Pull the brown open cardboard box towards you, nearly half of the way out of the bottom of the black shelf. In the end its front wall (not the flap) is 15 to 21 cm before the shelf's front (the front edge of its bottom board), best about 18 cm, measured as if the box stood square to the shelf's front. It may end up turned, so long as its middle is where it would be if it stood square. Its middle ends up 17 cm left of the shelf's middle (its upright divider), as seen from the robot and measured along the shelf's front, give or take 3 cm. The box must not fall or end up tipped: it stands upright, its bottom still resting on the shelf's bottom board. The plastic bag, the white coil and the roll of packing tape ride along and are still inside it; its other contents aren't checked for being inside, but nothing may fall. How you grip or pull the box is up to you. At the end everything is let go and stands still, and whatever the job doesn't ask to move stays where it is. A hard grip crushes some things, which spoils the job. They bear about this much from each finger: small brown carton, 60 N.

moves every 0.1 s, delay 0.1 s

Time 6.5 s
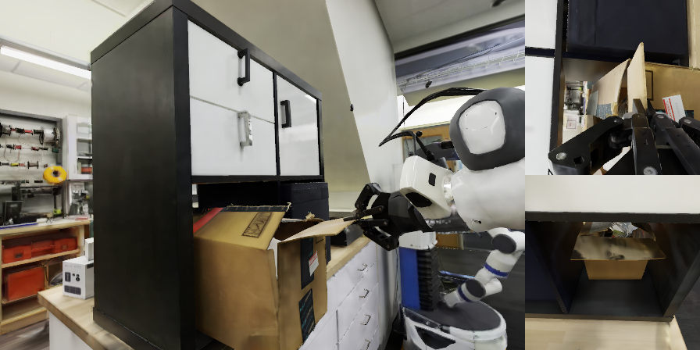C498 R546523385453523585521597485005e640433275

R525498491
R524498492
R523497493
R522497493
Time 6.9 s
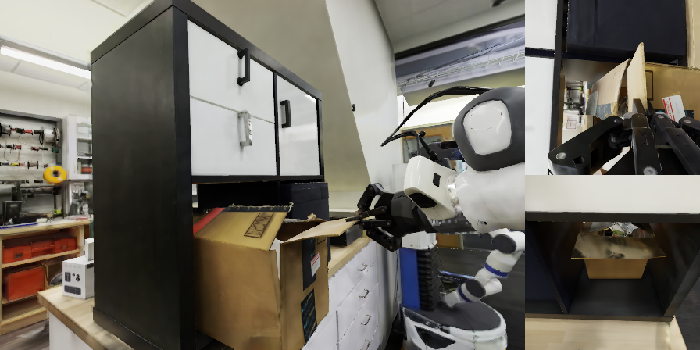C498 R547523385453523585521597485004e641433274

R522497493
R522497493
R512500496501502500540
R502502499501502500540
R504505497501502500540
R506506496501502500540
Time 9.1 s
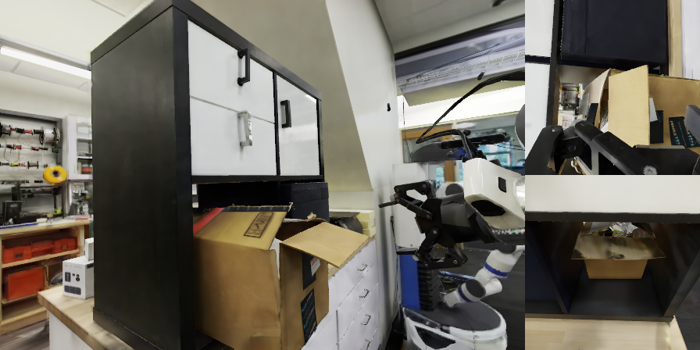C498 R561525375454525585523596485088e651441257

R509490494501502503500
R509491494501502503500
R507490495501501502500
R505489496
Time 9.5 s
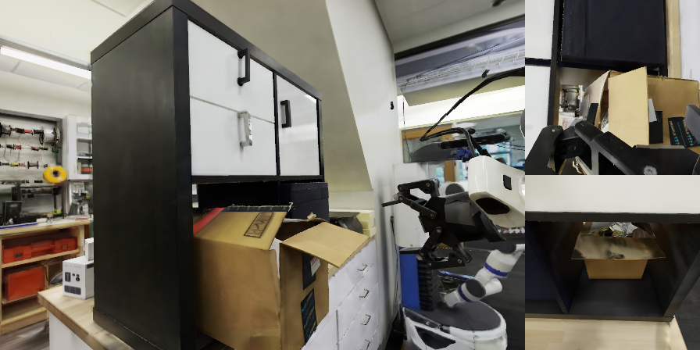C498 R562525374455525586522596483088e652443254

R503489498
R501492500
R500496501
hold
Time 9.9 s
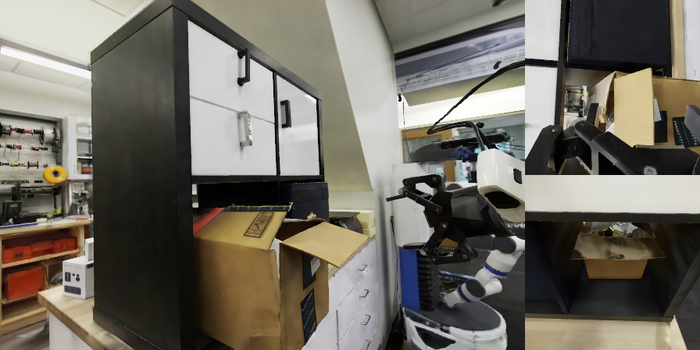C498 R564522373455523586521597485088e655445251

R499502502
R499503501
R499504501
R499504501
R499504501
R498503501
R498503501
R498503501
R498503501
R498503501
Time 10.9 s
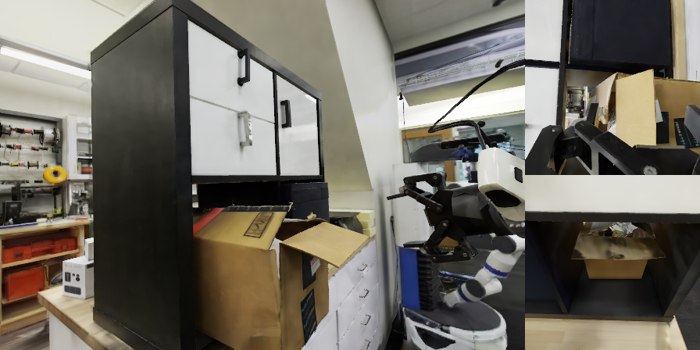C498 R564522373455523586521597485088e655446250

R498502501
R498500501
R498498501
R498497502
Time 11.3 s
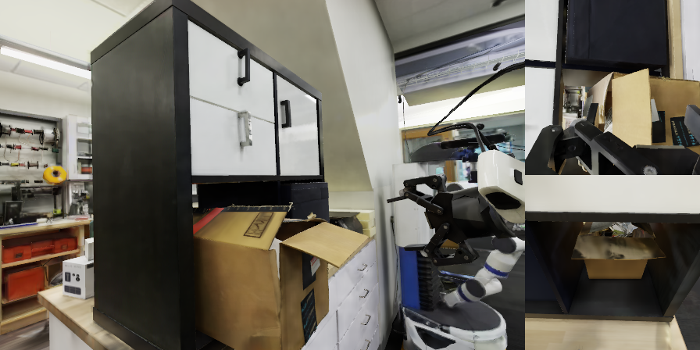C498 R564523373455524586521596484088e655445251

R498497502
R498497501
R498498501
R499499501
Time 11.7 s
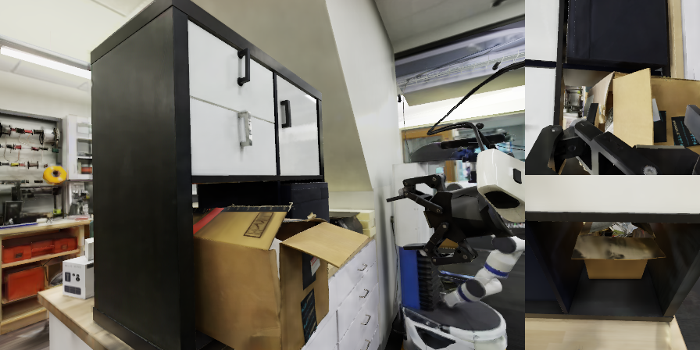C498 R564523373455524586521597484088e655445251

hold
hold
hold
hold
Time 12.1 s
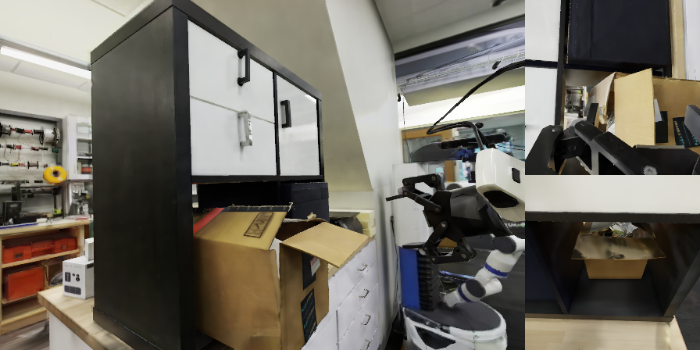C498 R563522373455523586521597484088e654445251

hold
hold
hold
hold
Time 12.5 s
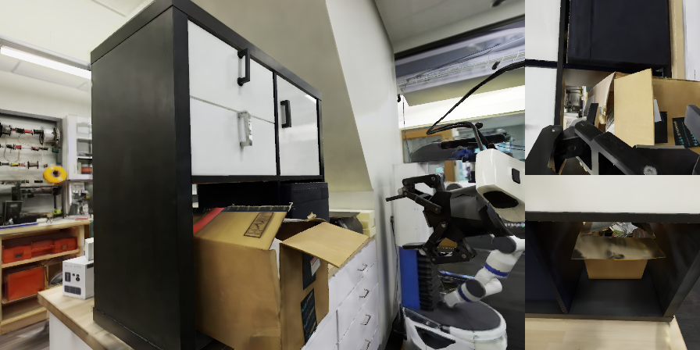C498 R564523373455524586521597485088e654445251

hold
hold
hold
hold
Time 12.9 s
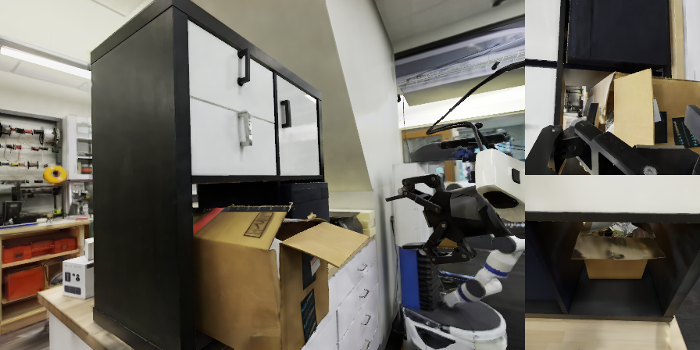C498 R563523373455524586521597485088e654445251

hold
hold
hold
hold
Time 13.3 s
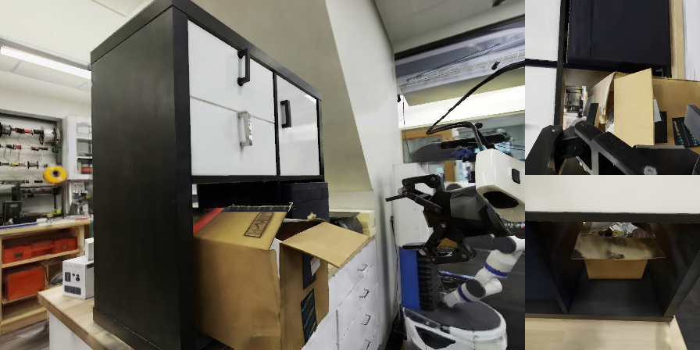C498 R563523373455524586521597485088e654445251

done
